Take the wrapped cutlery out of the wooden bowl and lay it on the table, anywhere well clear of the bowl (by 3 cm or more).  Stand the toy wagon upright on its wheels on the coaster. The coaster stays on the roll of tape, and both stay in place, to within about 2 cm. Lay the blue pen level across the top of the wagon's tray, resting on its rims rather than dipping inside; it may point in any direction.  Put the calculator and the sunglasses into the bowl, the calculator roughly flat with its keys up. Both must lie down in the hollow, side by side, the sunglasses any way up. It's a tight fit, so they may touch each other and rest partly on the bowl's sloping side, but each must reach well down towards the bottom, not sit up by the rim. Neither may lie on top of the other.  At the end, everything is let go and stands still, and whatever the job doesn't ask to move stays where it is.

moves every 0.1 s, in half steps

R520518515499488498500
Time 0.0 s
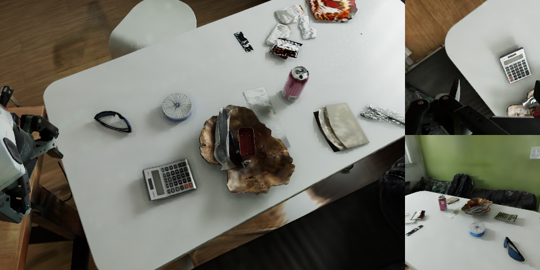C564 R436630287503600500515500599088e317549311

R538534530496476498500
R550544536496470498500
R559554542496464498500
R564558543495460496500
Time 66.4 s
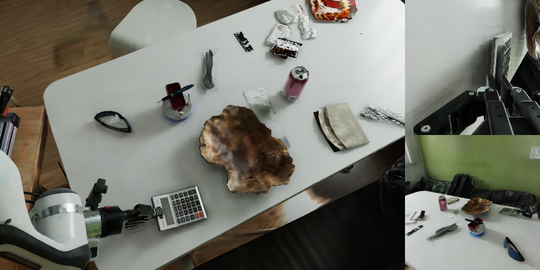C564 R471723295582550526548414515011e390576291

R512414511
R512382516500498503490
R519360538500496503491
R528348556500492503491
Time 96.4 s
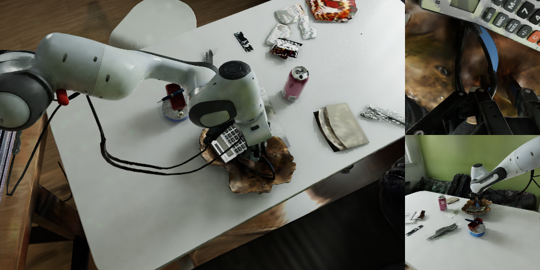C564 R546719336531593480551501586029e410629336

hold
hold
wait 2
R488466504
R476432512
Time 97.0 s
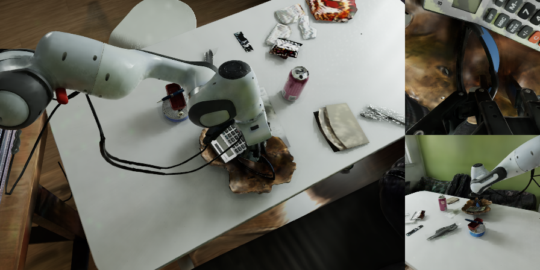C564 R545717336531593480551501586029e409626337

R460402516
R444386518
R425388511
R413396505
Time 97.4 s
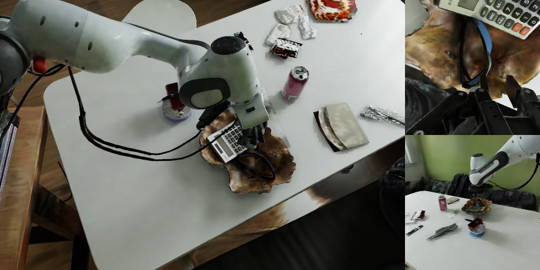C564 R540701339532592479552502586029e404610343

R407402500
R404406499
R427434497
R453462499
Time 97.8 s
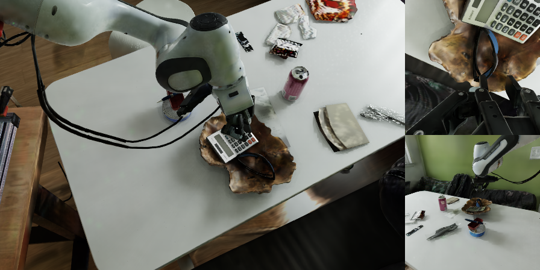C564 R529689340530593479552502585029e396593347

R478484496
R498496494
R508498494499496496500
R513496498498496494500
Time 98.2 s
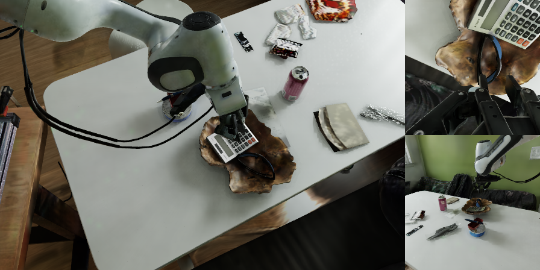C564 R526688339530593480552502585029e394589347

R513492501
R511494502
R507496503
R504496502
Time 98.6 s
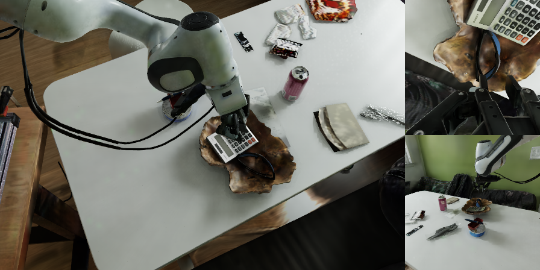C564 R527688339532593479551502586029e394589347

R503498500
hold
hold
hold
